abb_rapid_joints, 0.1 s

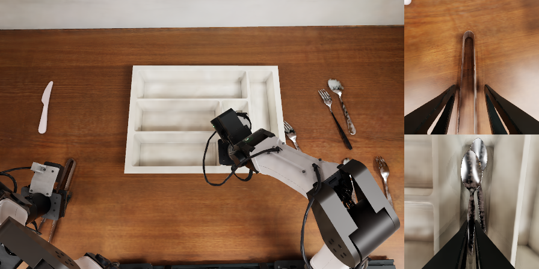R joints 34 103 58 -27 11 30, 323 -69 23, 34 1 -94, 3 -100 0, 11. L joints 51 84 35 -27 25 61, 211 400 18, 44 -12 -89, -21 -98 2, 51. Camera 30 35 886, 37 -2 -93, -2 -100 1
T_ROB_R: MoveAbsJ [33.9,103.4,57.7,-26.8,10.6,29.8], vmax, fine, tool0;
T_ROB_R: g_MoveTo 11.0;
T_ROB_L: MoveAbsJ [51.5,84.5,35.3,-27.1,25.3,61.5], vmax, fine, tool0;
T_ROB_L: g_MoveTo 50.6;

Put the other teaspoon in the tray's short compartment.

T_ROB_R: MoveAbsJ [33.8,103.4,57.6,-26.8,10.6,29.8], vmax, fine, tool0;
T_ROB_R: g_MoveTo 0.0;
T_ROB_L: g_MoveTo 47.8;
